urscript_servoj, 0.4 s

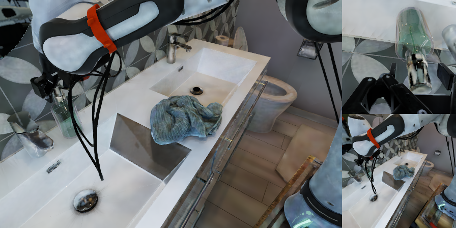R joints 31 26 3 -89 -8 138 13, 656 424 162, 35 17 -92, -45 89 0, 61. Camera 61 493 518, 58 -49 -65, -64 -77 1
servoj([0.5368, 0.4493, 0.0560, -1.5464, -0.1433, 2.4074, 0.2192])
rq_move(71)

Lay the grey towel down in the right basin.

servoj([0.4605, 0.1975, 0.0687, -1.7405, -0.0024, 2.3230, 0.0860])
rq_move(29)
